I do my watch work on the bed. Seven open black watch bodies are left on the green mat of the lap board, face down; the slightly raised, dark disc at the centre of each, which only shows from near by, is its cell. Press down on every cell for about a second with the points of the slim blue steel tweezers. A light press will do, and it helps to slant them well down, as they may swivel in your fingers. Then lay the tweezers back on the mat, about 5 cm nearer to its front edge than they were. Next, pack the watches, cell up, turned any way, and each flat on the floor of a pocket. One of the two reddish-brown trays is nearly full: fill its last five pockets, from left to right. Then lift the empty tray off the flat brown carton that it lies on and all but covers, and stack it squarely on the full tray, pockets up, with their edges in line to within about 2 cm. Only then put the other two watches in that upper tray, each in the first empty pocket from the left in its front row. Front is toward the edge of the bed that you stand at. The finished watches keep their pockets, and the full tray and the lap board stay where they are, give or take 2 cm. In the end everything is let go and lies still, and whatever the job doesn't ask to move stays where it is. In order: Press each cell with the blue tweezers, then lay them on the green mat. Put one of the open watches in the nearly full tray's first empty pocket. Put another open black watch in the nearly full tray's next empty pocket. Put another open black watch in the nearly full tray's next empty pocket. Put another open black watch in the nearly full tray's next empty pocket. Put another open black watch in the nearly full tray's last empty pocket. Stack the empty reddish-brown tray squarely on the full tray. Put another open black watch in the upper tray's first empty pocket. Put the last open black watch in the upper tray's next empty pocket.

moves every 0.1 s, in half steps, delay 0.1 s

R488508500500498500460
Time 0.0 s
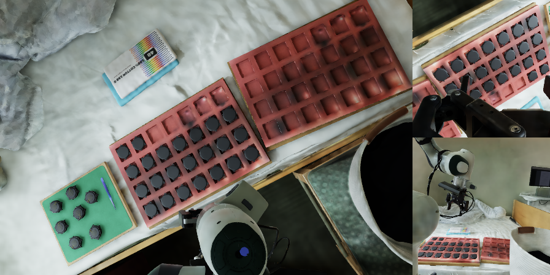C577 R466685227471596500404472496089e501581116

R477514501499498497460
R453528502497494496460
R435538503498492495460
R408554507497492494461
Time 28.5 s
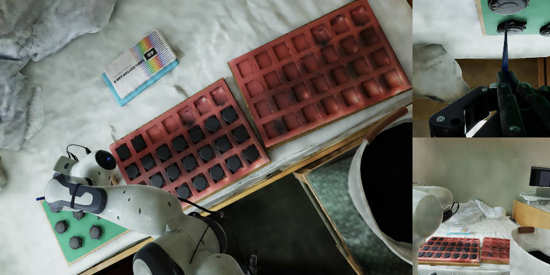C577 R308754227418545464540500408008e453669206

R499506502
R502510501
R504514502
R504518502
R504520502
R502520501e490504492
R502520501e489504492
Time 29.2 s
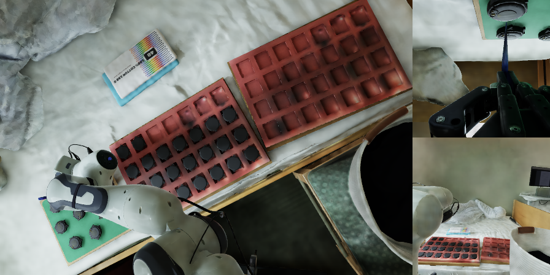C577 R309756227418546464540499408008e453669207

R500522500
R496512498
R492510498
R492510498
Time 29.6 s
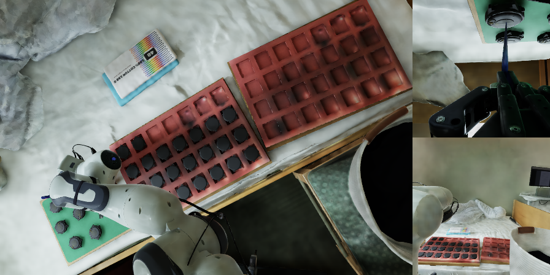C577 R310758227418545465539498408007e453669206

R492510498
R492510498
R492510498
R492510498
R492508498
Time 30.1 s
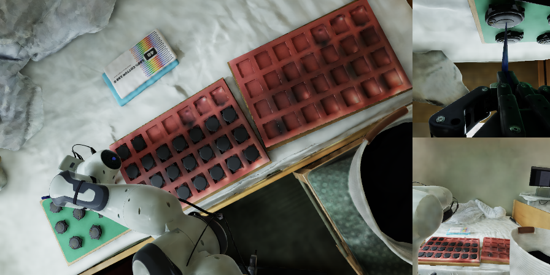C577 R310758227418545464540499408008e452669206

R494508499
R494508499
R496508500
R497508501
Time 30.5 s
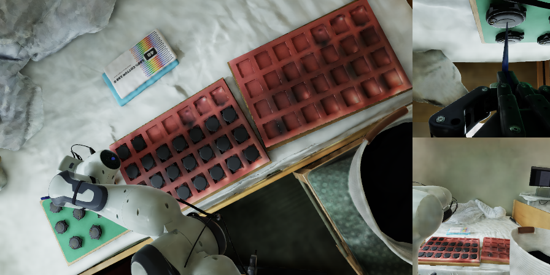C577 R310758227418545464540500409008e452669206

R497506501
R499506502
R499506502
R499506502
R499506502
R499506502
R499506502
R501506503
R501506503
R497496501
R496484500
R490470497
R485456494
R472452485500504500493
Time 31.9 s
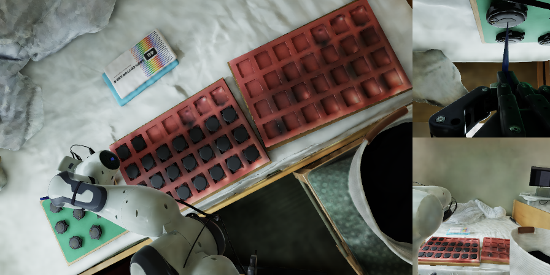C577 R309758227418545464541500409008e451669205

R462450477
R447454467497508501493
R436460458497510501493e457482470
R433468456496510500493e452488462
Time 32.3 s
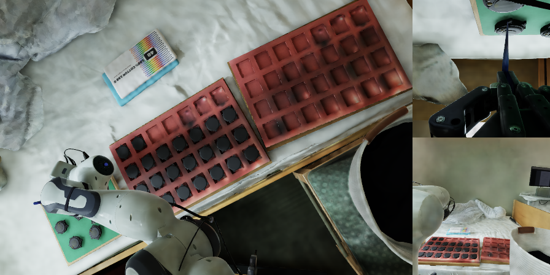C577 R303755221417544465539501408008e447668202

R430472457497510501493
R442480468500510500493
R452484479500510500493
R469498494497508501493
